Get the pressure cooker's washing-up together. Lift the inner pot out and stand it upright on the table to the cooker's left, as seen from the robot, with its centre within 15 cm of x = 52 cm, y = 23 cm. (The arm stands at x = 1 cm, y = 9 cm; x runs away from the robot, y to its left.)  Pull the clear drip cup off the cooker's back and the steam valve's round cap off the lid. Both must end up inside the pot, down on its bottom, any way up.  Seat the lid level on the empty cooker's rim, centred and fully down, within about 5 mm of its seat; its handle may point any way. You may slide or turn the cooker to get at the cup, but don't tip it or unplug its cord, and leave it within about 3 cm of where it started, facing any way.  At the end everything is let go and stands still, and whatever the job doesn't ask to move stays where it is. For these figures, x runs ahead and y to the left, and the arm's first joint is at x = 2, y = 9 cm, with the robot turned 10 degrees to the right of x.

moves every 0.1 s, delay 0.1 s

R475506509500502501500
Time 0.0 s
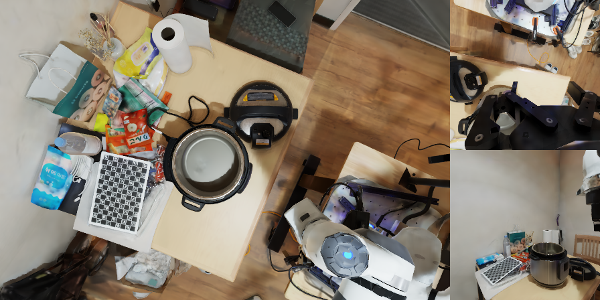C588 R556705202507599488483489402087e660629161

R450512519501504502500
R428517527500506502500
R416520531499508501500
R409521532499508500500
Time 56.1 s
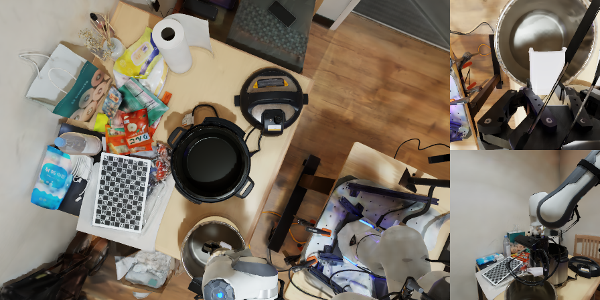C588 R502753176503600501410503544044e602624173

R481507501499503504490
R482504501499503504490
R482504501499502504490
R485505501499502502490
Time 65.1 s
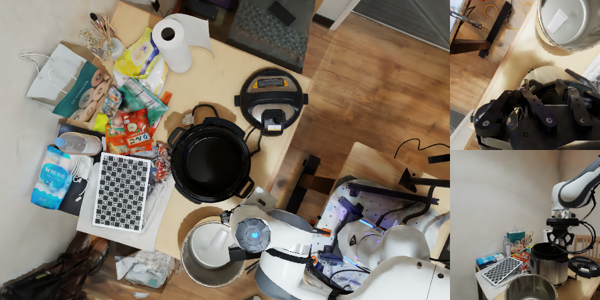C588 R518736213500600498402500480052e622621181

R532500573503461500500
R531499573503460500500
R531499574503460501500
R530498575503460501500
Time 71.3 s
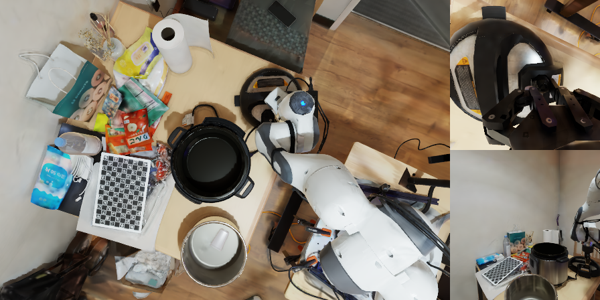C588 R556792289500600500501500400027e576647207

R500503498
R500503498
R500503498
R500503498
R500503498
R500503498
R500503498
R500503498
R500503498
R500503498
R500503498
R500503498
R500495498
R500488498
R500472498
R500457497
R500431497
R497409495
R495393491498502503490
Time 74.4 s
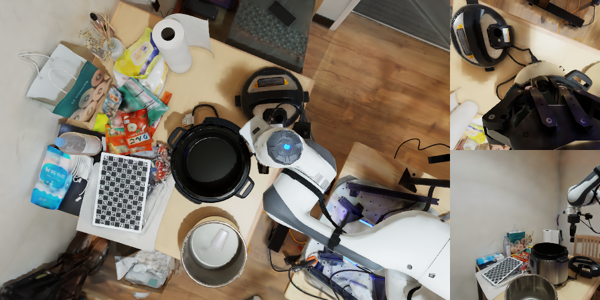C588 R529732254498600501494501400027e618622186

R469500418500507498490
R469500420500507498490
R469500421500507498490
R468501422499507498490
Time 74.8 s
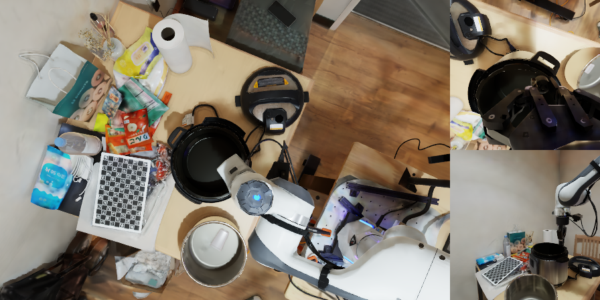C588 R515732230499600501489501401027e617622183

R466502423499508498490
R464505427499508498490
R461509429500508498490
R461523433501507497490
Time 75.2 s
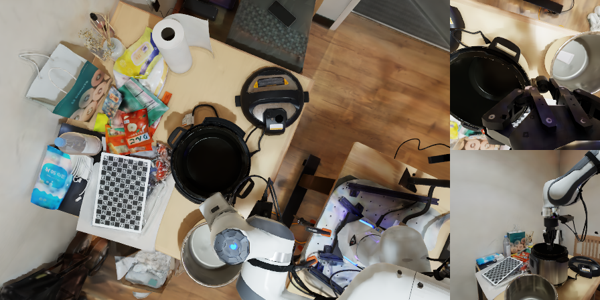C588 R503732206498600500484499401027e612622179

R461535437501507497490
R462546440501507498490
R462552442501507498490
R461553442502506498490
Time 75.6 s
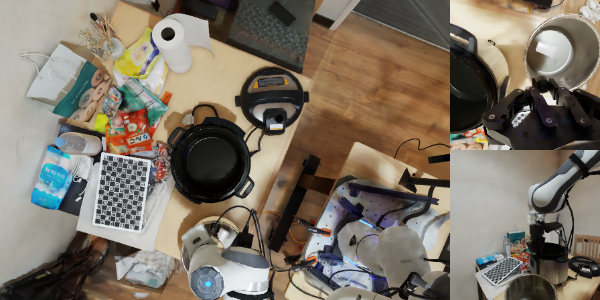C588 R491742185498600499480498402027e600625174

R461552442502506498490
R471535460502505498490e460521483
R482520478502504498490e476514492
R491505495501504499490
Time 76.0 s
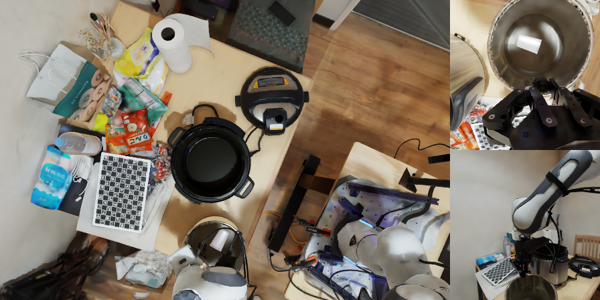C588 R481756168500600499477499403027e586631167

R497496505501503500490
R501493507502503500490
R503494504
R505495501
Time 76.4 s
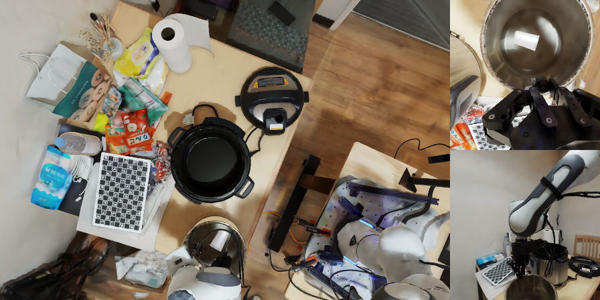C588 R478758168499600499475499403027e582633167

R506496500
R506497500
R506498500
R506499500
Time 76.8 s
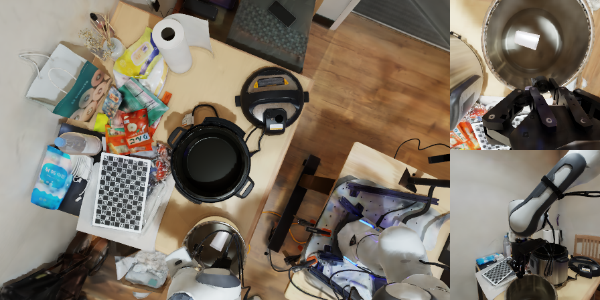C588 R478757168499600500474500403027e583633167

R505500499
R504501499
R503501500
hold
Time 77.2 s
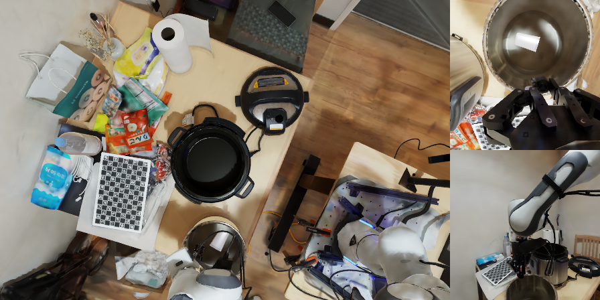C588 R480757168500600501474501403027e583633167

hold
hold
R499500501
R499500501
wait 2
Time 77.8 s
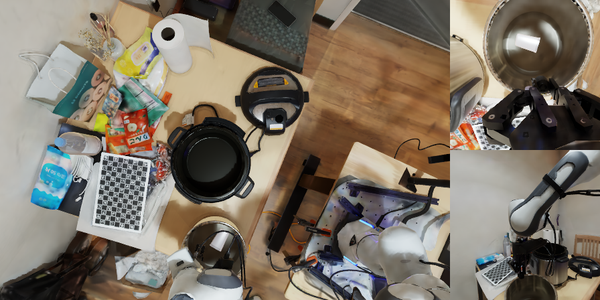C588 R480757168500600501474501403027e584632167

hold
R499519500
R499538500
R498556500
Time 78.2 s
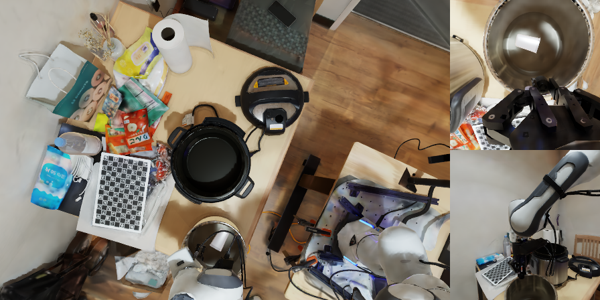C588 R481758168500600501474501403027e583633167

R496568499
R495574497
R493574495
R493573495
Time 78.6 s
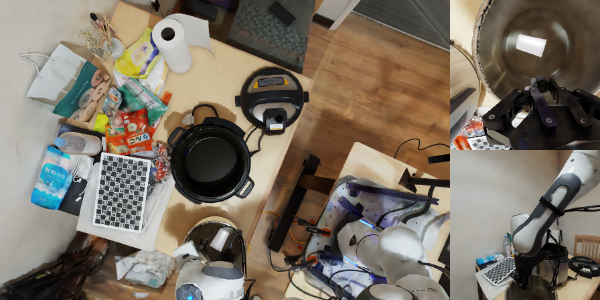C588 R482774169501600503474503404027e576638165

R492572496497499500490
R491564497497499501490
R489556498497499501490
R487546497497500501490
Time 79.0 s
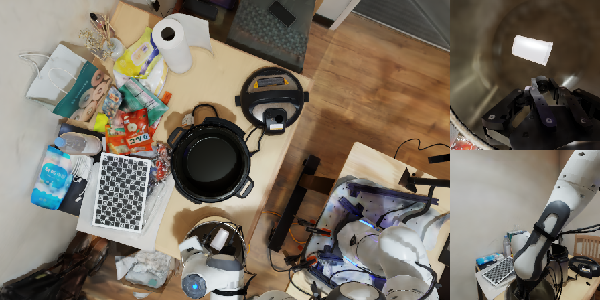C588 R484793169501600503474504403027e567646163

R487539497496500501490
R487531496496500501490
R488526497496500501490
R489519497497500501490
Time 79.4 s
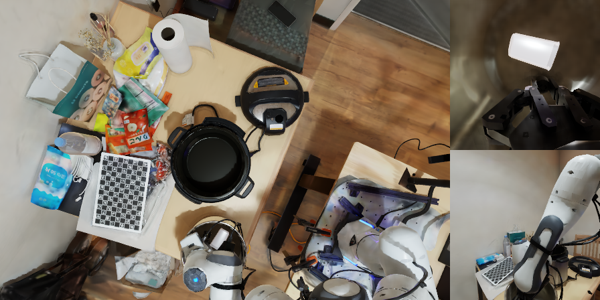C588 R483802169501600503474503403027e562652162

R490514497497500501490
R490511496496500501515
R491510496496500501515
R491510496496500501515
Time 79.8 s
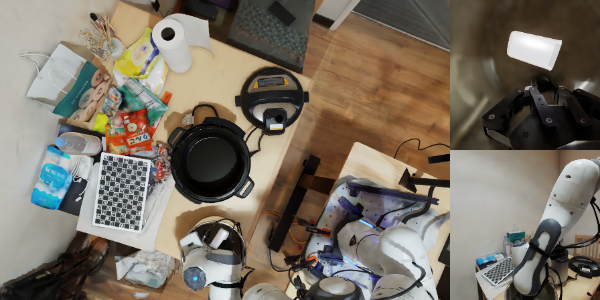C588 R483804169501600503474503403030e561654162

R493509498497500501508
R495508499
R497505499
R499502499
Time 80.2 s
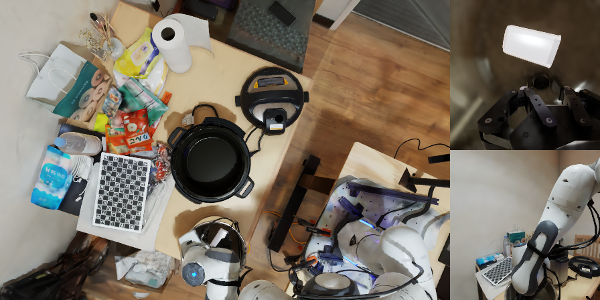C588 R481806168500600500474500403042e559656163

hold
R501498499
R501497500
R502498500
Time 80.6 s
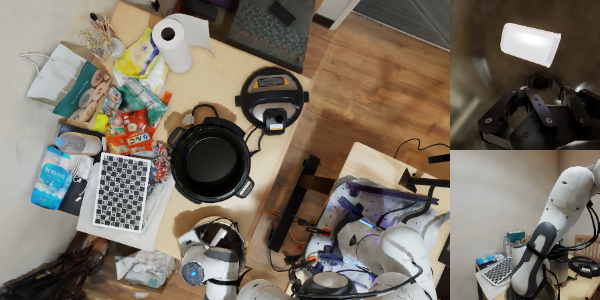C588 R480807168500600500474500403041e559656164

R502498500
R502498500
R502498500
R502498500
R502498500
R502498500
R502498500
R502498500
R502498500
R502498500
R502499501
R502499501
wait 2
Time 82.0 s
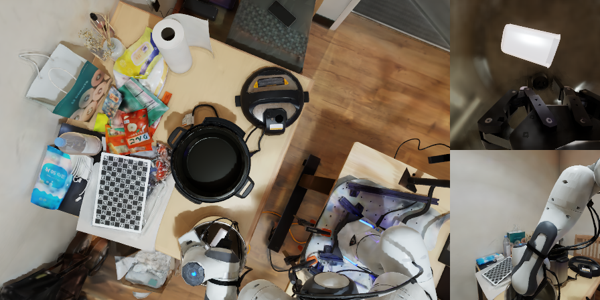C588 R480806168500600500474500403041e559656164

hold
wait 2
R499483500
R499465500
R500444500
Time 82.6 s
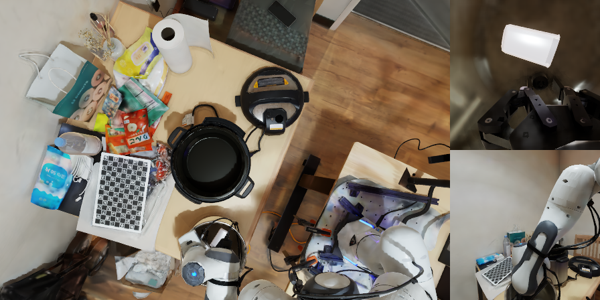C588 R480805168499600500474500403041e560654164

R504428500
R506415501
R509409502
R510407504
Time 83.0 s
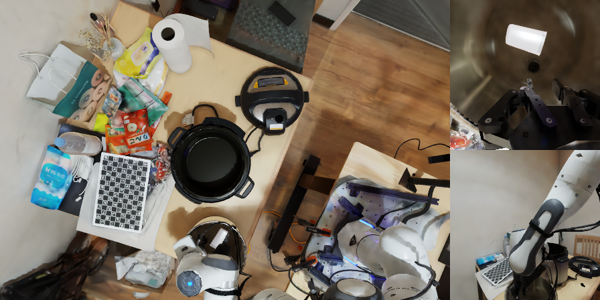C588 R478785167498600499475498403041e569645164

R511409506502501498500
R519420522502500498528
R525430537503499498528
R533442555503499498526
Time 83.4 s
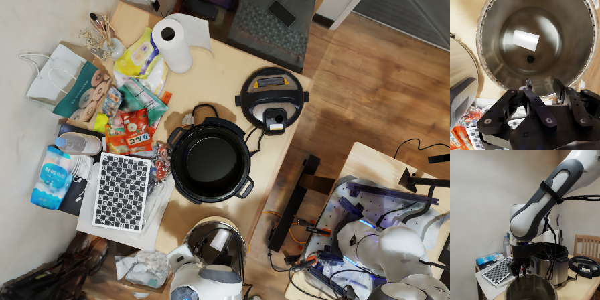C588 R479758169498600498476498403048e583633168

R537448565502497498516
R539452571502496498507
R540454573502495498500
R541466575502495499500
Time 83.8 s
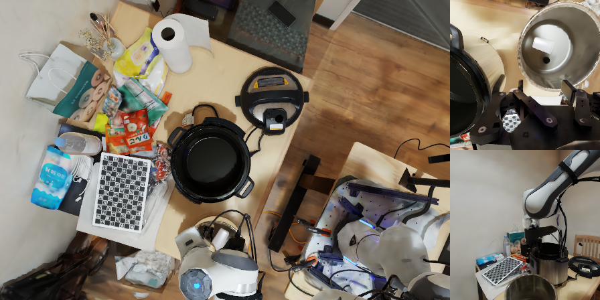C588 R487744184499600499477499403070e595627173

R542478576502495499500
R543491579502495499500
R544498580502494498500
R543500581502494498500
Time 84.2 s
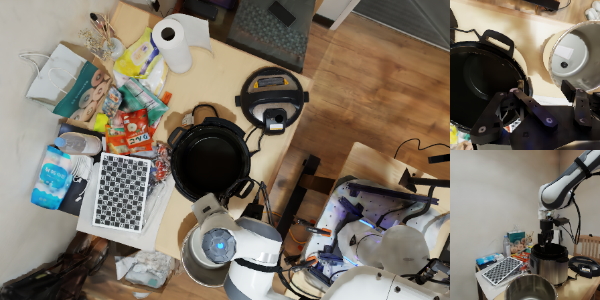C588 R501736210499600498481498402069e607623179

R541500582502494499500
R539499582502494499500
R538498583503494500500
R537498584503494500500
